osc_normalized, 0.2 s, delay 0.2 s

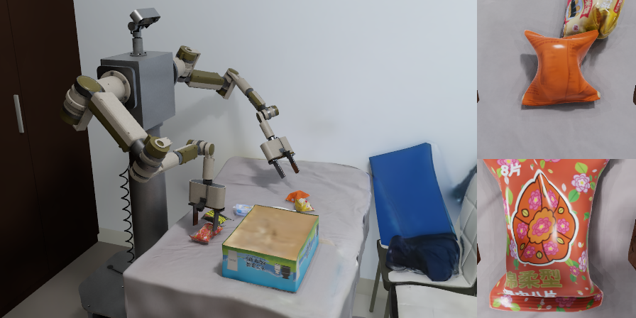R 337 -149 56, -3 -14 -99, -99 17 0, 83. L 548 332 121, 59 -32 -74, -49 -87 -1, 84. Camera 1032 -1676 937, -32 88 -34, 94 34 0

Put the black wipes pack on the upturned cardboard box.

[-0.008, 0.183, 0.083, 0.026, 0.001, 0.411, -0.97, 0.000, 0.000, 0.000, 0.000, 0.000, 0.000, -1.00]
